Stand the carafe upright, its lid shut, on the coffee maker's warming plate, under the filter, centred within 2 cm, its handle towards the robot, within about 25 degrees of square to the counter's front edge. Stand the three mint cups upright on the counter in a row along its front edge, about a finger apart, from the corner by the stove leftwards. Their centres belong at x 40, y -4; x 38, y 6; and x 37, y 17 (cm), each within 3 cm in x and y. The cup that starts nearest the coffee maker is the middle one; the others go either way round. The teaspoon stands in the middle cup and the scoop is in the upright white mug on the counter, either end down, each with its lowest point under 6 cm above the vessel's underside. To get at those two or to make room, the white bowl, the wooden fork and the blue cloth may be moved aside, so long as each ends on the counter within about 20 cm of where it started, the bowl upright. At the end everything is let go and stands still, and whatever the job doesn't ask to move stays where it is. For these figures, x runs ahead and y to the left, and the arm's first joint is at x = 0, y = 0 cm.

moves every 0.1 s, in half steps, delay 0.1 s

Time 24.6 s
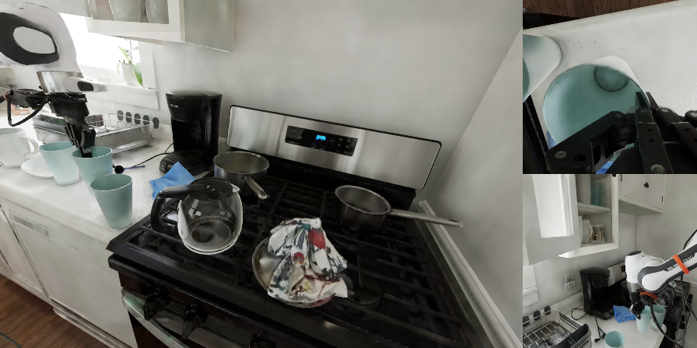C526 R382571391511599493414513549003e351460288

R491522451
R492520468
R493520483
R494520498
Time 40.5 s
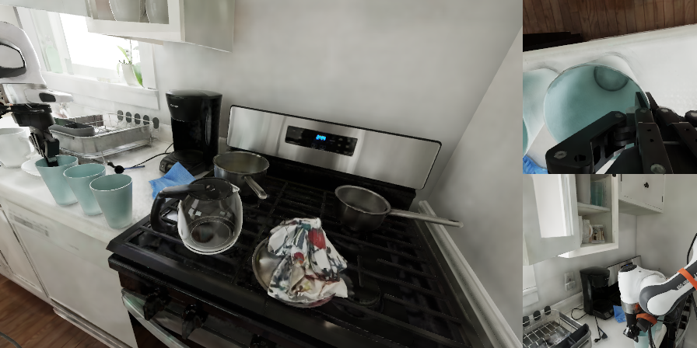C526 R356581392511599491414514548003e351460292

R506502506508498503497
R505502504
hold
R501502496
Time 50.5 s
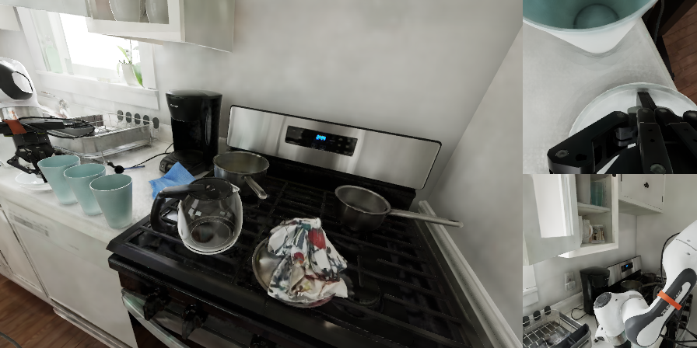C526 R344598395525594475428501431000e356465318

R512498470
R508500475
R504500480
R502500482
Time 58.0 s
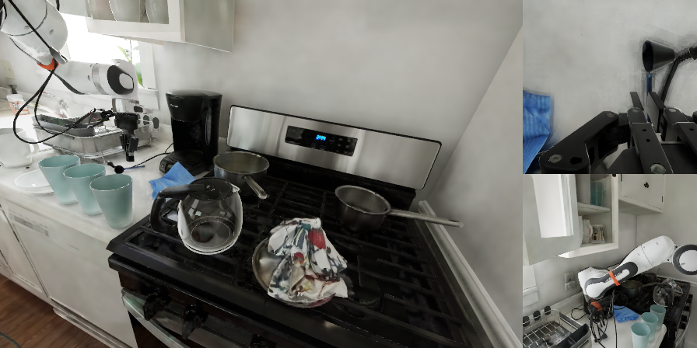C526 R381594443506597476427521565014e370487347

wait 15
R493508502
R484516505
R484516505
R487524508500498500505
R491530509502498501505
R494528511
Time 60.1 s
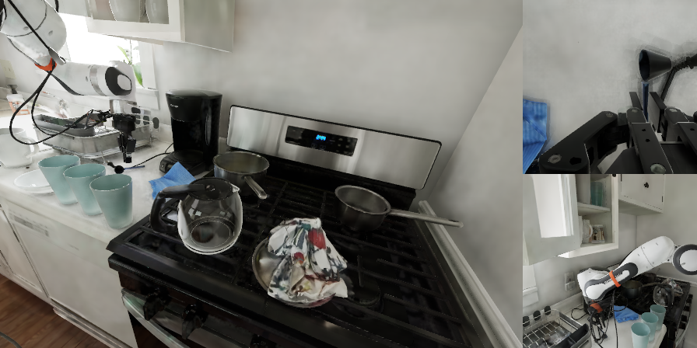C526 R379595442506597475426521564017e370487347

R497530509
R499530510
R499528510
R501528509
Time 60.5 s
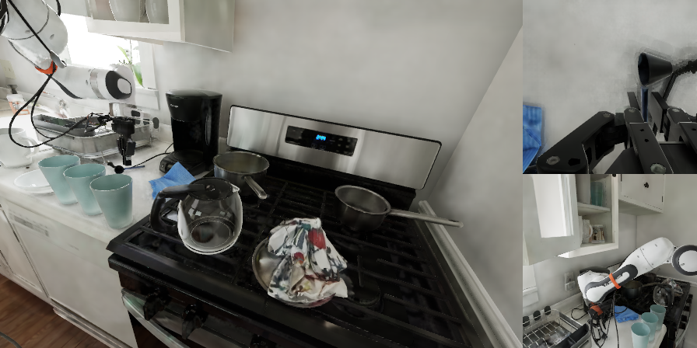C526 R378598442506597475426521564019e370487348

R501528509
R503528509
R503524509503502499481
R505518510503502499481
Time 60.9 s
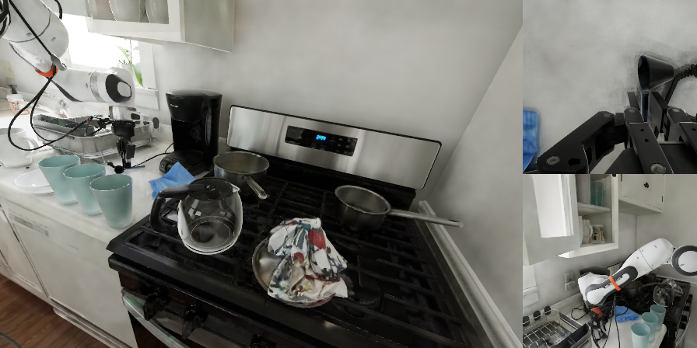C526 R378600441506597475426521563018e370488348

R504514512503502499484
R504512512503500499493
R504512512503500499495
R504512512503500499495
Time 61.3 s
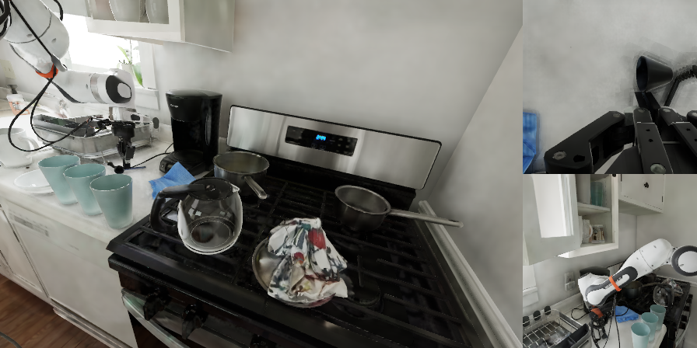C526 R378601441506597475426521564005e370488348

R504512512503500499495
R504512512
R504512512
R503512511
R503512511
R503512511
R503512511
R503512509
R503512509
R503512509
R503512509
R503512509
R501512509
R502504501500498500495
R503496491500496500495
R508492475500484500495
R515488461500472500495
R521488444498460499495
R523488430497454501495
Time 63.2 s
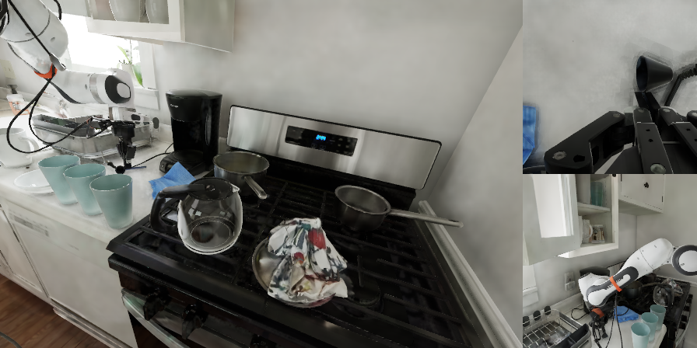C526 R379601441508597476422521559006e370487347

R523490425497454501495
R521490425497456503495
R516496432497464503495
R511500441497472503495
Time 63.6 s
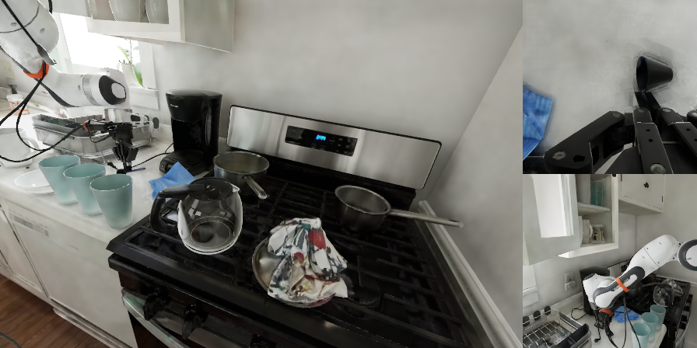C526 R383601435513597478412522543006e370482343

R505500453497482503495
R500500462497488503495
R497500470497492503516
R498500474497494503516
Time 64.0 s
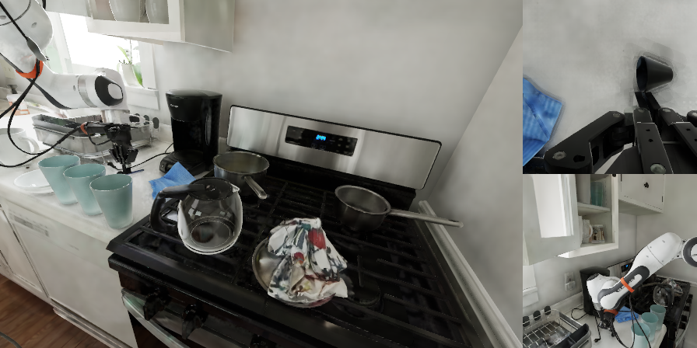C526 R384601432515597480409522537006e370479340

R497500476497494503515
R499494483499494504506
R499488489
R500486494
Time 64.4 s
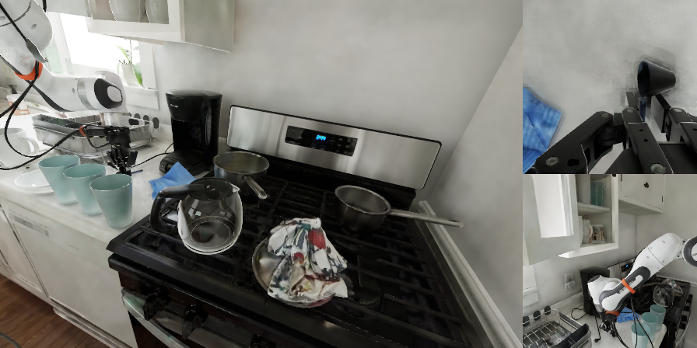C526 R384602429514597478409521535022e370479339

R499486497
R496492499
R496498499
R496504499
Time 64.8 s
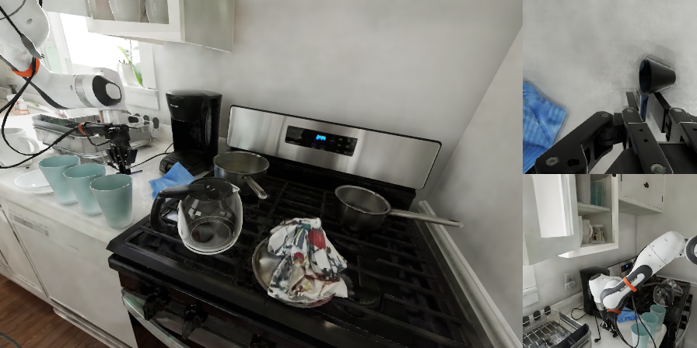C526 R384600428514597479408521533022e370478337

R498504499
R499490510
R499476521
R501468528490502505500
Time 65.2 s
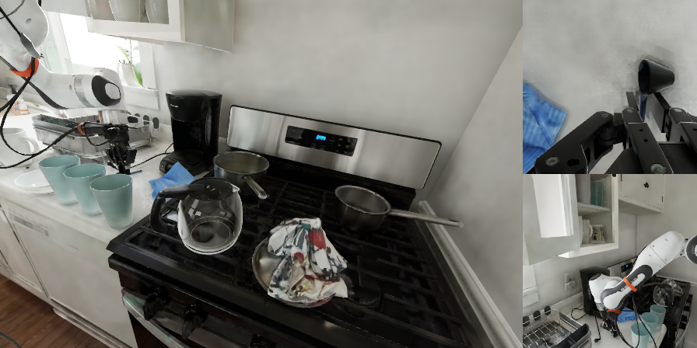C526 R384600428514597479408521533022e370478337

R502462532482504511500
R503462535471504518500
R503472543465506524500
R504480550460506527500
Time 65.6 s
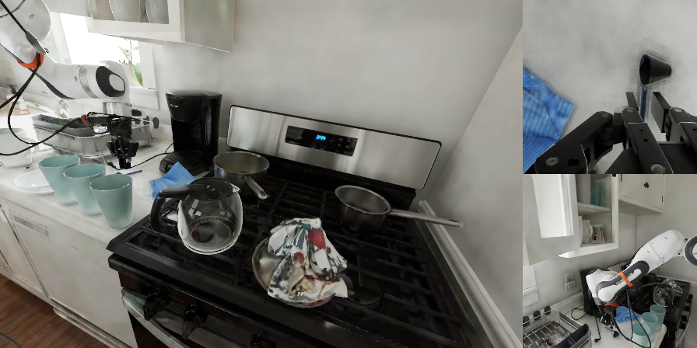C526 R384593429511595472408520533022e371480340

R505488554457508528500
R503500549470506522500
R501510542480504515500
R496514530489502509500
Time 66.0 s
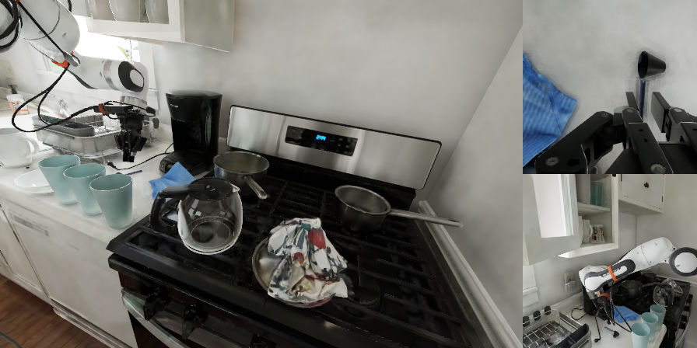C526 R386589433500590456406515532022e374491350

R492508518492502506500
R489502513495502503500
R490498511
R494498511
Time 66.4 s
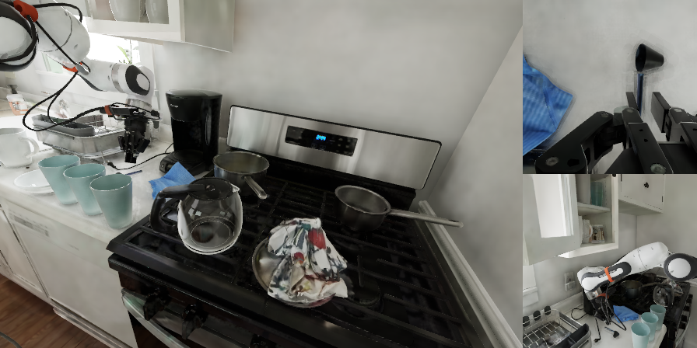C526 R386591435497589454406514532022e375496354

R498498512
R501496511
R504496508
R503496503
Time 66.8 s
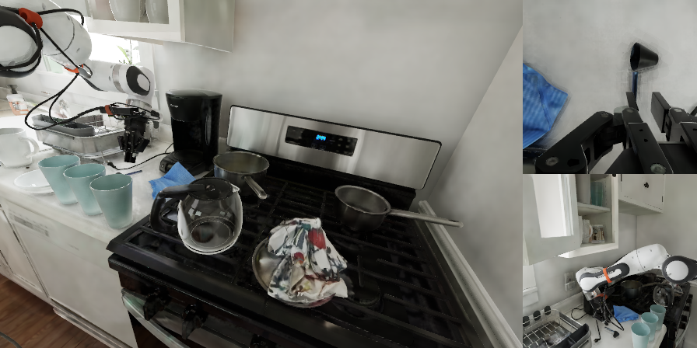C526 R385591436497588453406513531021e375498355

hold
hold
R501500496
hold
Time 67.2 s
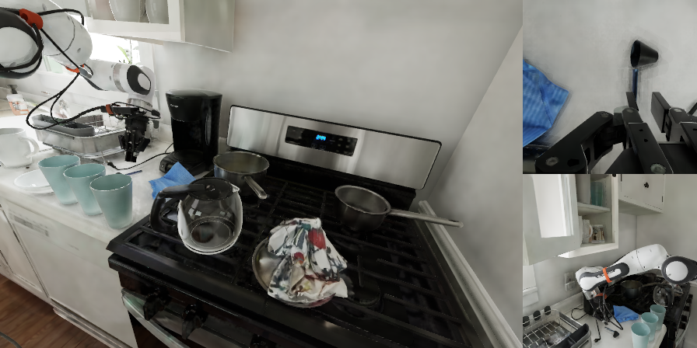C526 R385591437497588453406513532021e375499355

hold
hold
hold
hold
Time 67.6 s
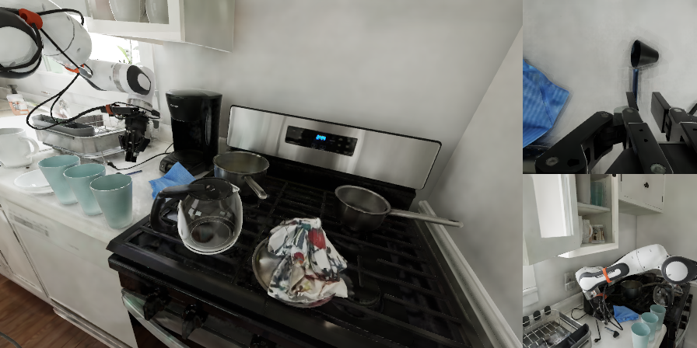C526 R385591437497588453406514532021e375499355

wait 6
R509516505500502500500
R515530513500506500500
R516530516
R512542521
R510546527
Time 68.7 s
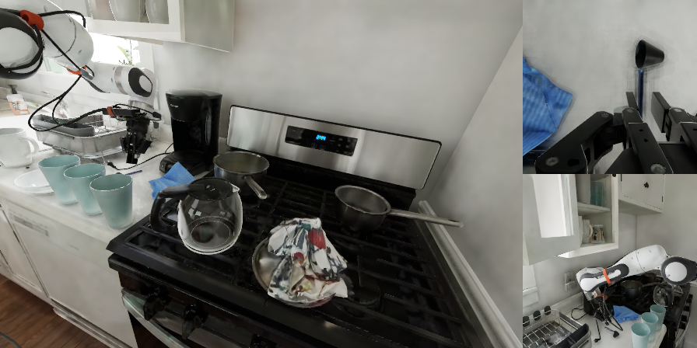C526 R387593436497588452407515534021e375499356

R507540530
R505538529
R505534529
R504532527
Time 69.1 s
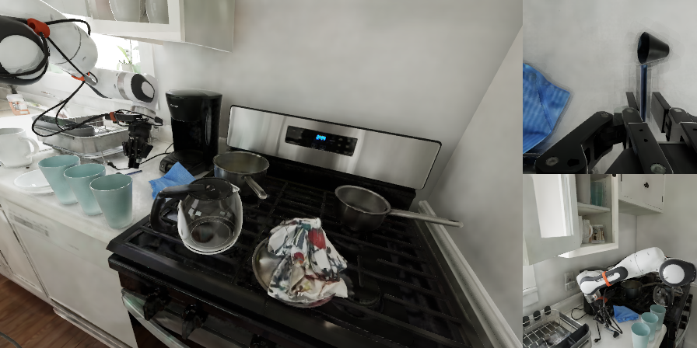C526 R387597436496587451407515534021e376502357

R504526527
R504526525
R504528525
R504530525
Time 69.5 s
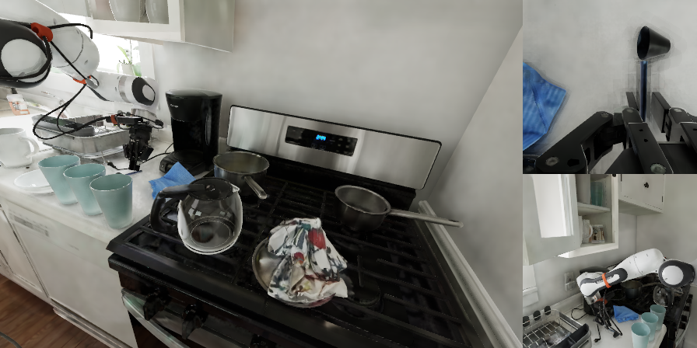C526 R387599436496587451407515534021e376503358

R504530525
R503526522
R503520522
R503514522
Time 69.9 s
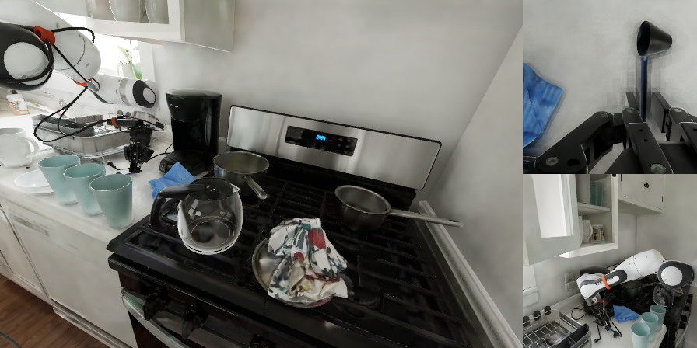C526 R387602437496587451407514534021e376504358

R505512523
R505512523
R505512523
R504512520
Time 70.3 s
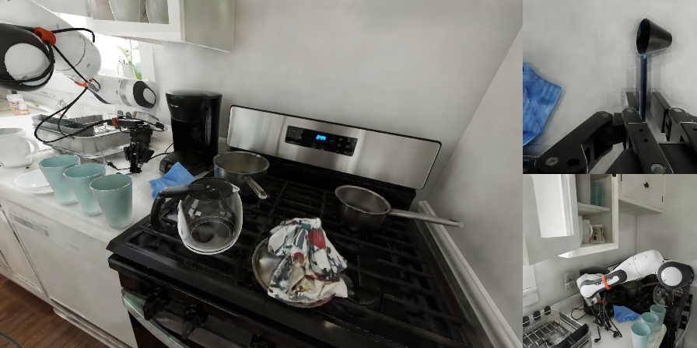C526 R387602437495588452407514535021e376504358

R501510515
R501506509
R501506504500500500479
R502506501500500500479
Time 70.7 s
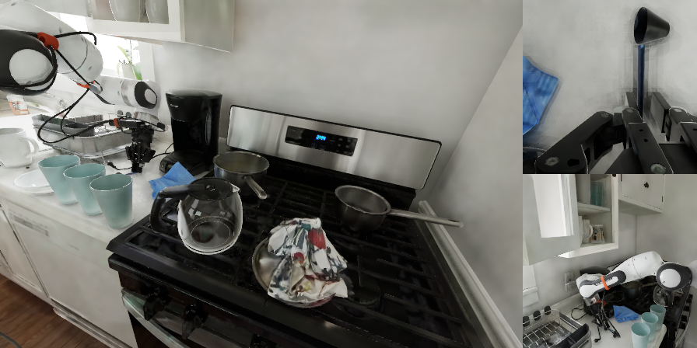C526 R388603440495588453407514535020e376506359

R501506498500500500481
R504504495498500499491
R504504495498500499495
R504504495498500499495
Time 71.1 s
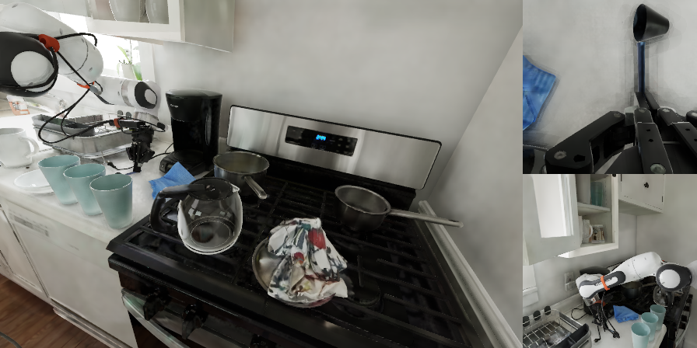C526 R387603440495588453407513535004e376506359

R504504495498500499495
R504504495
R504504495
R504504495
R504504495
R504504495
R504504495
R504504495
R504504495
R504504495
R504504495
R504504495
R504502495
R489458488
R475414479
R463400471507490504496
R453394463516478509496
R442400445523468514496
R435412428528460518496
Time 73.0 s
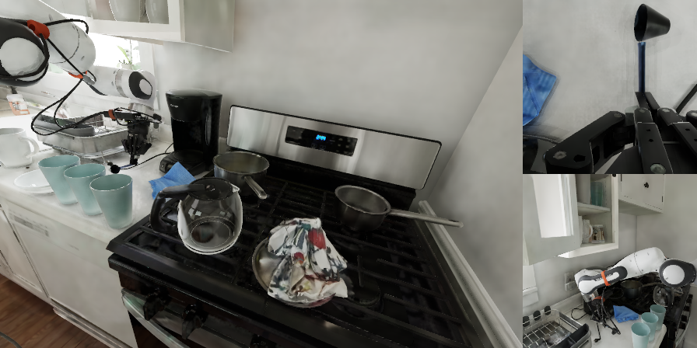C526 R384594441496591458406511531004e374500356

R426416412531456521496
R417416401531454521496
R418422403531454521496
R423430409532454519496
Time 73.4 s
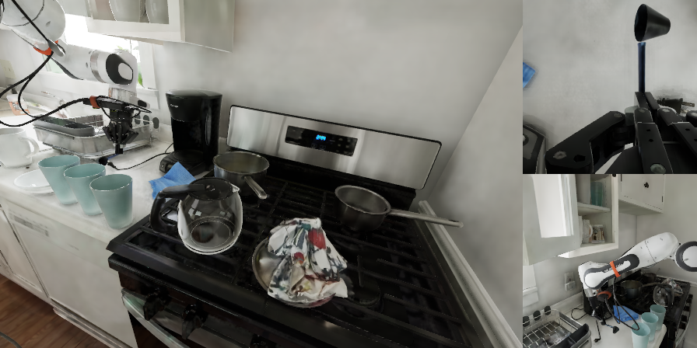C526 R373583438494596472401498513004e372483343

R423438420532454517496
R425444429534456518496
R416444434535456516496
R411440437535456516496
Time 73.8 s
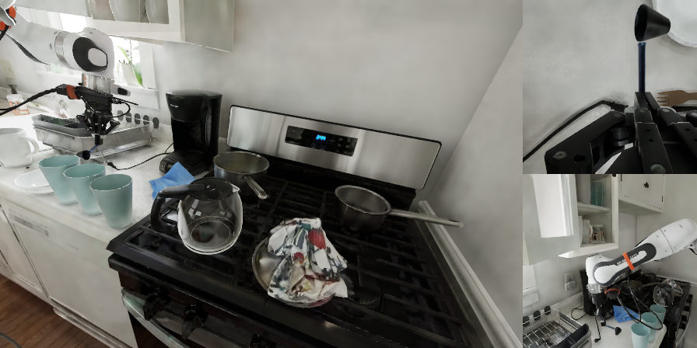C526 R360574434489598486401488490004e367471328

R406438439535454514496
R406436441535454514496
R408438442535456514496
R411438445535456514496
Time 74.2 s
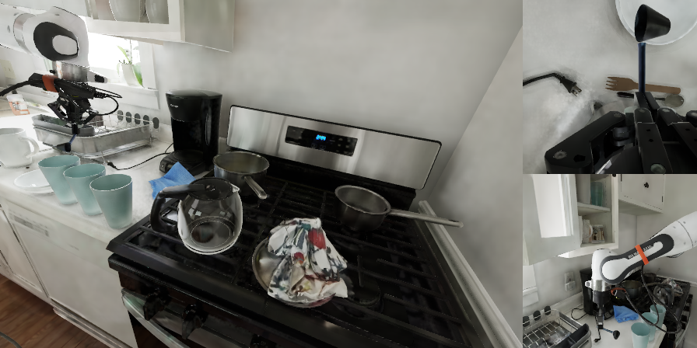C526 R344565431480598500408482467004e360465316

R416446449536456512496
R418452454536456512496
R448470460527468507496
R447478468523472506496
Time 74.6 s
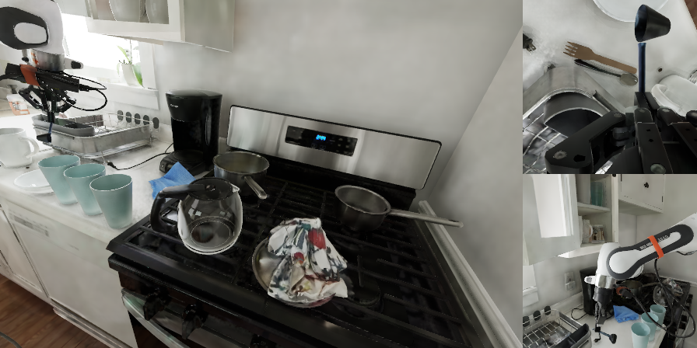C526 R329556428470595511418481446004e355462306

R440480478523474506496
R429480485525472506496
R419480490527470509496
R417482496527468509496
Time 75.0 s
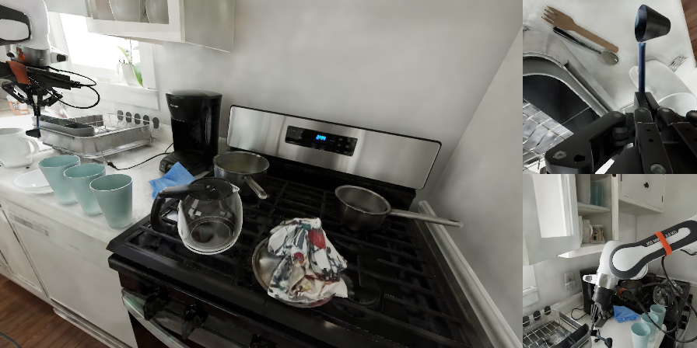C526 R319552428464592517427483434004e353461302

R425484496527470509496
R423486502527470507496
R425488505527470509496
R429492506525472508496
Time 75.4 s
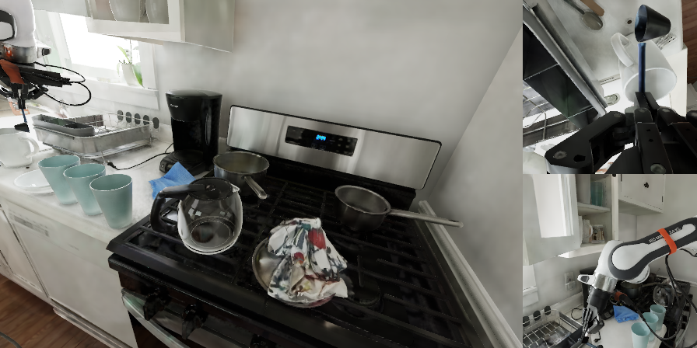C526 R307548430456587522438488423004e352461301

R451498503517478506496
R458498505515482505496
R462494506515482505496
R461492508515484505496
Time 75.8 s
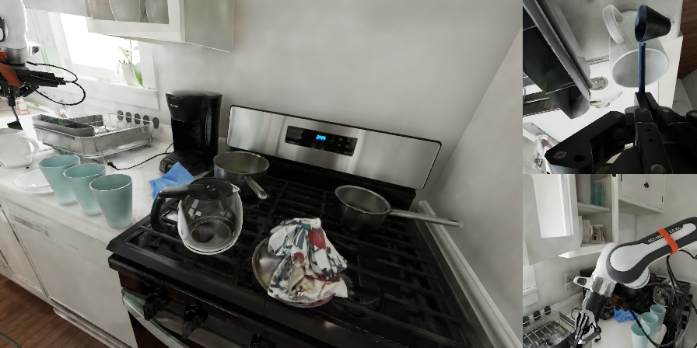C526 R298547432451584524446492416004e351461303

R464492507513484504496
R467494504511486504496
R472494503511488504496
R476496503511490504496
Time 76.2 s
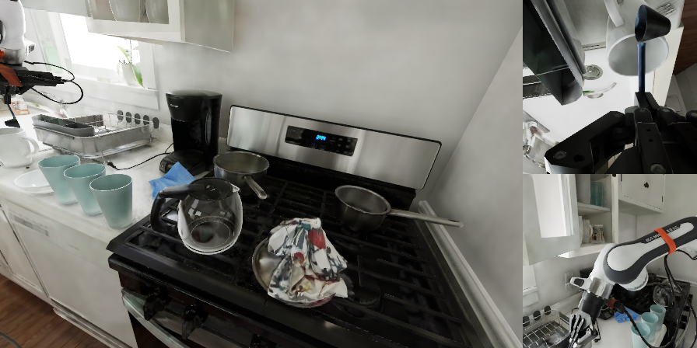C526 R294546433447581525451495413004e351462304

R477496501510490501496
R477496501510490501496
R481496500510492501496
R485496499508492503496
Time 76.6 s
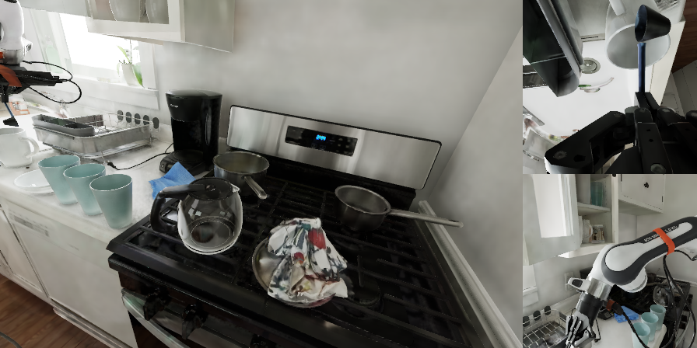C526 R291545434446580526454497411004e351462306

R492498497506494502496
R495498496506496500496
R496500494504496499496
R496498492504496499496
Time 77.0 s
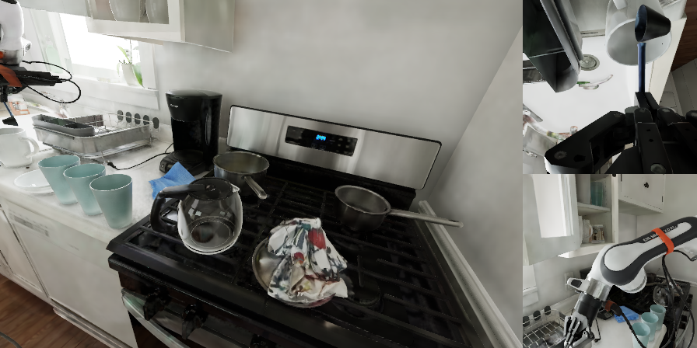C526 R290545435445579526455498411004e351462306

R498500493
R500500494
R504502495
R506502494
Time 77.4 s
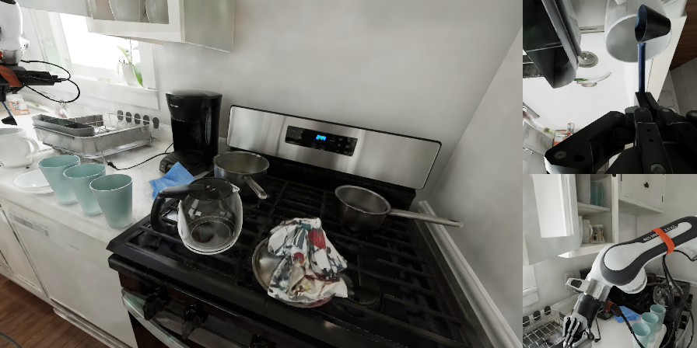C526 R288545435444579526457499410004e351462306

R506502494
R508502494
R506502494
R506500496
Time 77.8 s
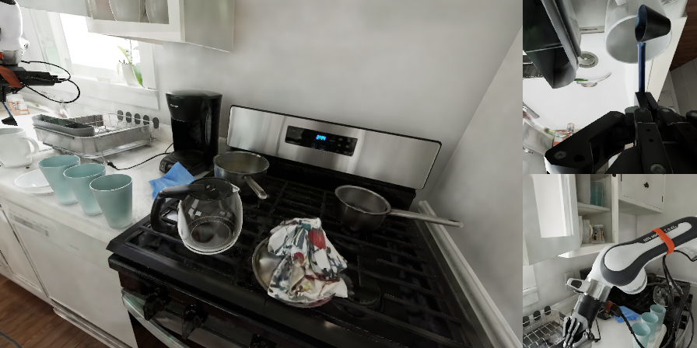C526 R289545434444579526457499410004e351462306

R503498497
hold
hold
hold
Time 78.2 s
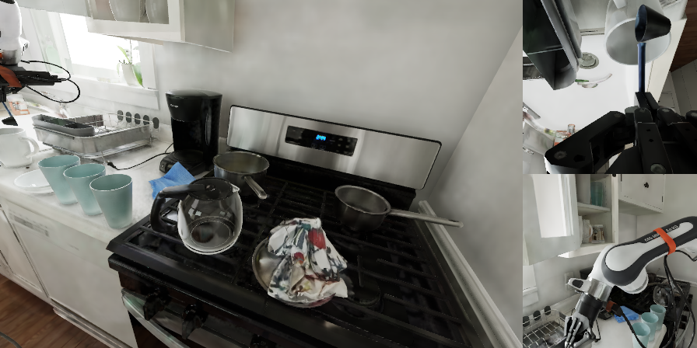C526 R289545434445579526456500410004e351462305

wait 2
R472506514506498515496
R444510528512496527496
R447512527511496525496
R441534533512494527496
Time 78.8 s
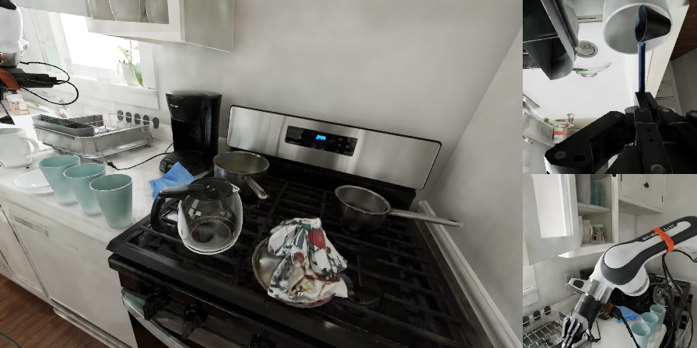C526 R286544435439573529457499410004e351462306

R434546539513494530496
R444540534511494523496
R461562529506496513496
R473574523504496506496
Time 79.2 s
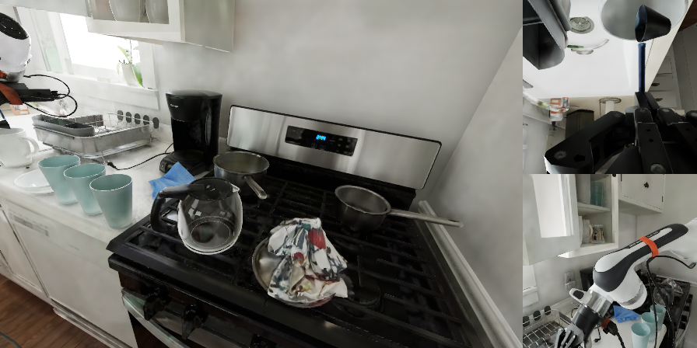C526 R279550438429563532458499409004e352464312

R477570520
R480576516
R482574515
R483568513
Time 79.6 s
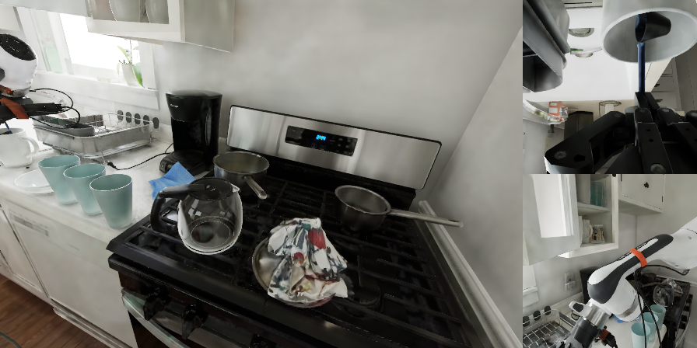C526 R278560439428562532459500409004e353466319

R484558511
R484540511
R484532511
R484528511
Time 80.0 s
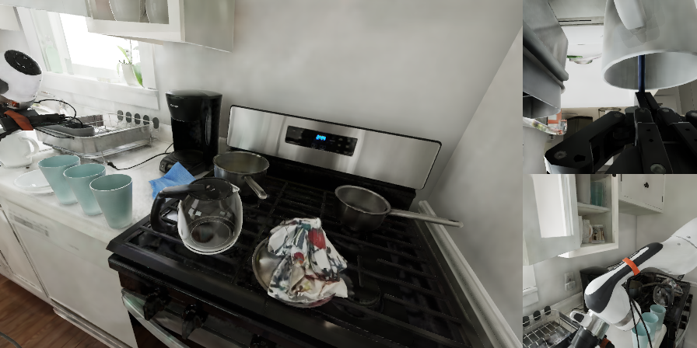C526 R278568439428562532459499409004e353468324

R482526511
R482526511
R484528511
R484526511
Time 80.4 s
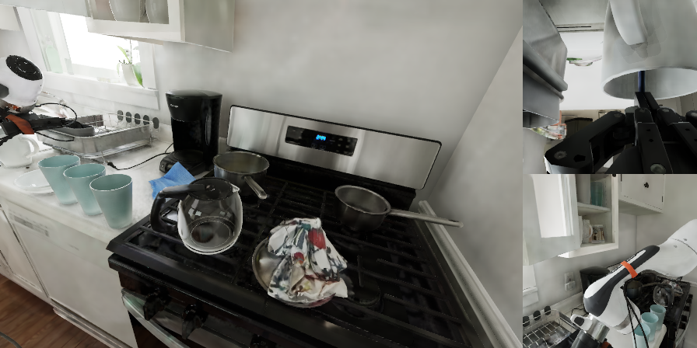C526 R278571439428562532459500409004e354469325

R484526511
R484520511
R483516513
R483510513
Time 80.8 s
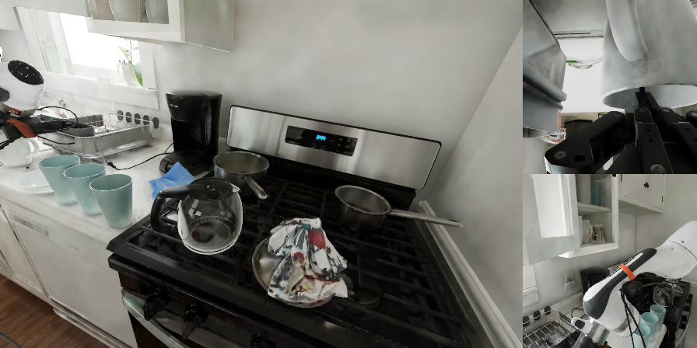C526 R278574439428562532459500409004e354470327

R483506513
R483504513
R483504513
R485504514
R490504511
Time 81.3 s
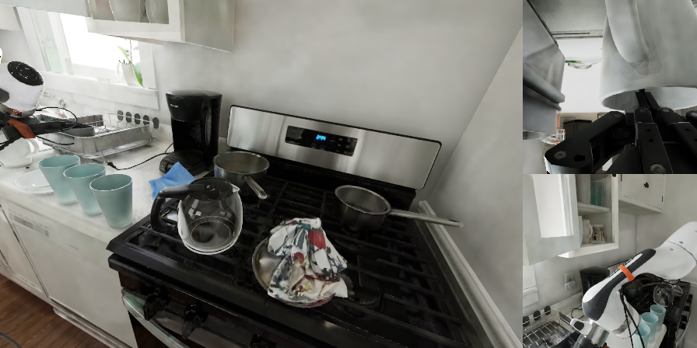C526 R277574439428562532460500409004e354470328

R497504509
R502502507
R503500503
hold
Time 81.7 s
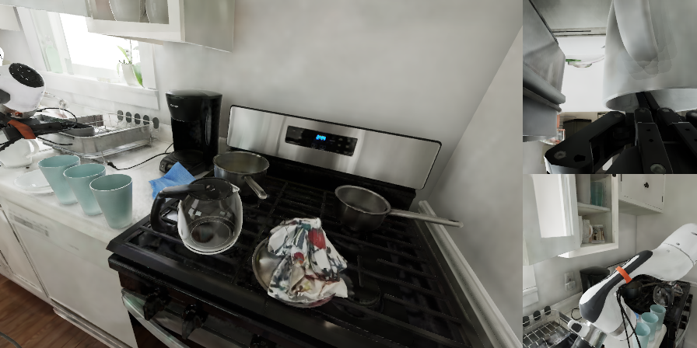C526 R276575441428561532460500408004e354471330

R501498496
R499498496
R501498496
R501498496
R501498496
R501498496
R501498496
R501498496
R501498496
R501498496
R501498496
R501498496
R501500496
R501500496
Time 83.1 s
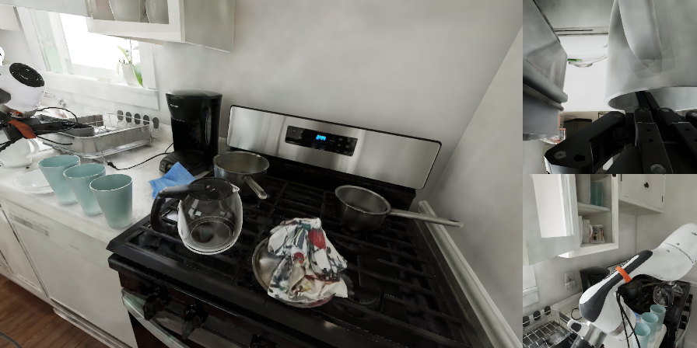C526 R276574441428561532460500408004e354471330

R502502494
R502502494
R502502494497500501514
R501500496497500501514
R501500498497500501513
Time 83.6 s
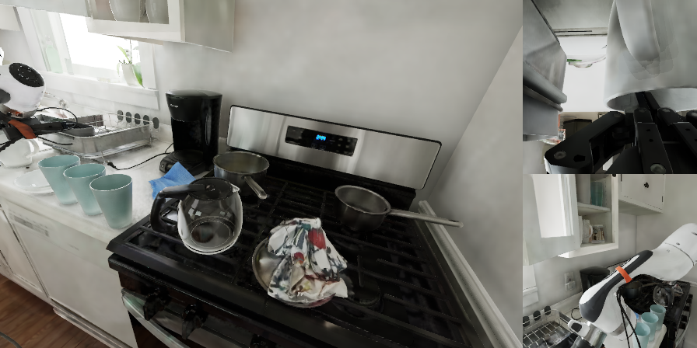C526 R276575440428561532460500408009e354471330

hold
hold
hold
hold
